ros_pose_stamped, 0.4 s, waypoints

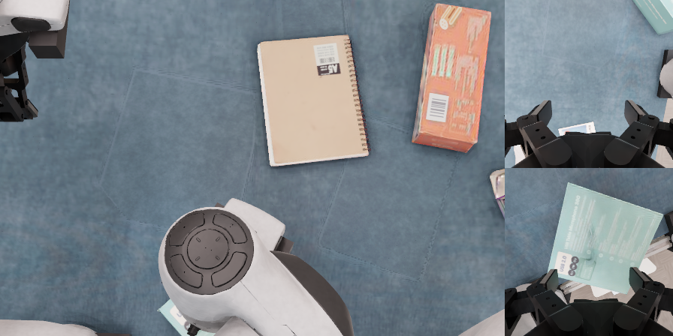R 85 23 185, -5 0 -100, -45 -89 2, 85. L 328 246 318, -1 -1 -100, -100 -2 1, 85. Camera 14 -13 1020, 29 1 -96, 3 -100 0
right_pose: {position: {x: 0.0851, y: 0.0235, z: 0.1846}, orientation: {x: 0.973, y: -0.229, z: -0.024, w: 0.005}}
right_gripper: {position: 0.0848}
left_pose: {position: {x: 0.3279, y: 0.2465, z: 0.3182}, orientation: {x: 0.716, y: -0.698, z: 0.001, w: 0.009}}
left_gripper: {position: 0.0850}

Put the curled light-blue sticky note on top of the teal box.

right_pose: {position: {x: 0.0952, y: 0.0131, z: 0.2102}, orientation: {x: 0.975, y: -0.222, z: 0.000, w: 0.000}}
right_gripper: {position: 0.0850}
